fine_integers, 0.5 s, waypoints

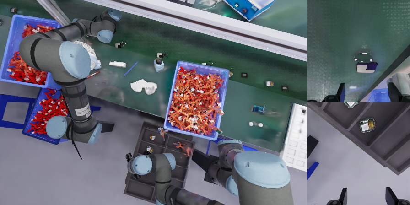R -117 63 63, -33 21 -92, -73 -68 10, 60. L 638 608 54, -12 73 -67, -99 -15 1, 67. Camera 149 1 1008, 15 4 -99, 29 -96 0
-11705,6342,6252,-27560,12360,6053,5991,63779,60755,5364,-18737,16105,8396,6705

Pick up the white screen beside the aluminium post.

-11553,6748,10668,-26466,14246,6259,5992,63765,60749,5339,-18736,16102,8411,6759
